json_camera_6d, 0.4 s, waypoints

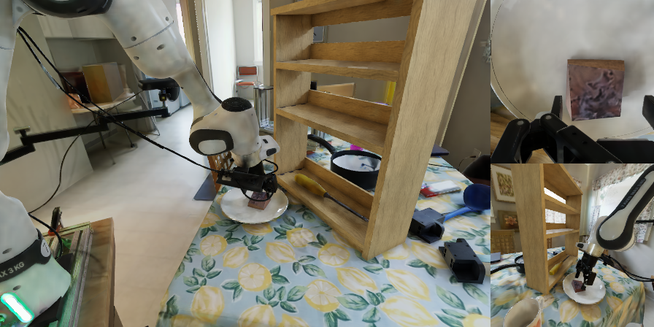R 39 103 822, 18 72 67, -91 -14 39, 77. Camera 490, -5 -90 -43
{"arm": {"position": [0.039, 0.103, 0.822], "rotation": [-0.376, 0.683, -0.626, -0.909, -0.141, 0.392], "gripper": 0.077}}

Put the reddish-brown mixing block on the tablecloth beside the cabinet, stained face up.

{"arm": {"position": [0.047, 0.112, 0.834], "rotation": [-0.378, 0.699, -0.607, -0.906, -0.144, 0.399], "gripper": 0.077}}
